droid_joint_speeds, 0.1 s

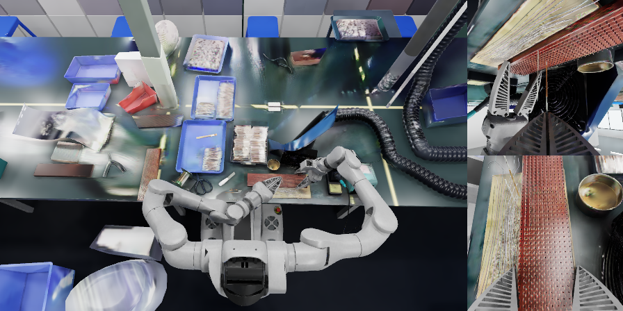R joints -44 -78 -52 -98 18 -12 73, 450 -300 26, 1 43 -90, 100 -3 0, 76. L joints 19 39 117 -134 118 3 -57, 412 -185 128, 65 -69 -32, 73 69 1, 0. Camera -110 17 1393, 46 2 -89, 1 -100 -2

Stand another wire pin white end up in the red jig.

[0.00, 0.00, 0.00, 0.00, 0.00, 0.00, 0.00, 0.40, 0.04, -0.03, 0.01, 0.06, 0.05, 0.03, 0.01, 1.00]
